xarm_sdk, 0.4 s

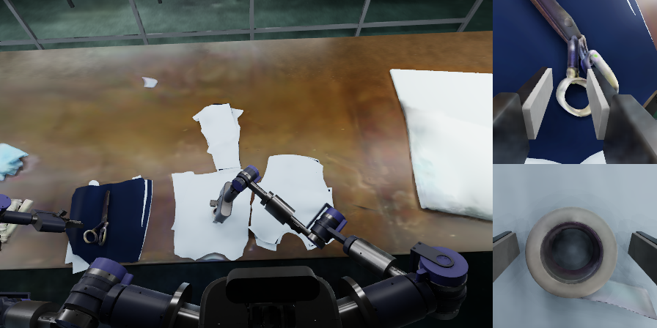R 444 184 30, 5 37 -93, 99 -14 0, 85. L 383 781 94, 18 -55 -81, -55 -74 38, 27. Camera -100 32 1253, 55 1 -83, -3 -100 -3
right.set_servo_cartesian([444.1, 184.1, 29.5, 179.9, -22.1, 81.8])
right.set_gripper_position(807)
left.set_servo_cartesian([383.0, 781.1, 94.5, 154.7, -26.0, -24.5])
left.set_gripper_position(253)

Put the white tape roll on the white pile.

right.set_servo_cartesian([439.8, 163.5, 80.4, 180.0, -22.1, 81.8])
right.set_gripper_position(797)
left.set_servo_cartesian([382.3, 778.9, 91.1, 154.5, -26.1, -24.6])
left.set_gripper_position(239)
